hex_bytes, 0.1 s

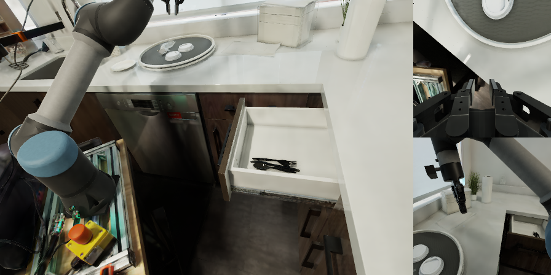R -172 158 990, -22 94 -27, 89 31 33, 23. Camera 420, -11 67 73, 99 16 0

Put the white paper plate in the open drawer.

9127BD8237C488D817B9A
